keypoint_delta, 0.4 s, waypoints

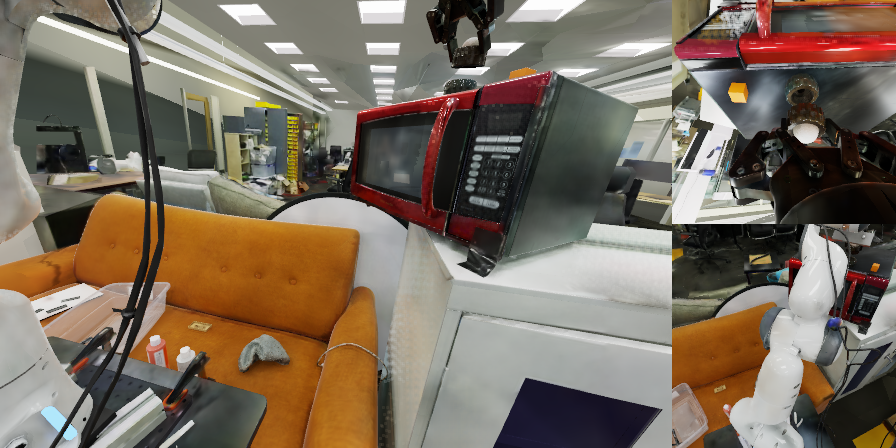R 254 -180 557, 51 82 25, -44 0 90, 62. Camera 817, 2 34 94, 100 -7 0

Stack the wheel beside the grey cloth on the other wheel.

R496505497482501537516500466
